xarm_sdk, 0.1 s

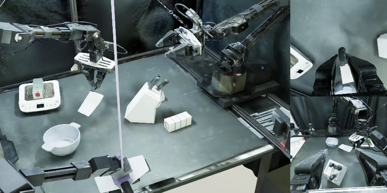R 15 -178 260, 5 100 -6, 100 -5 2, 63. L 152 28 100, 10 -4 -99, -76 -64 -5, 15. Camera -1076 450 910, 74 -38 -56, -46 -89 0
right.set_servo_cartesian([15.4, -177.5, 260.5, 160.2, -86.1, 107.0])
right.set_gripper_position(850)
left.set_servo_cartesian([151.9, 27.6, 100.3, -176.9, -5.7, -50.3])
left.set_gripper_position(195)

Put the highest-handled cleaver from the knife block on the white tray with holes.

right.set_servo_cartesian([15.3, -177.4, 260.3, 160.2, -86.1, 107.1])
left.set_servo_cartesian([163.4, 37.1, 66.0, -179.1, -1.7, -47.3])
left.set_gripper_position(0)
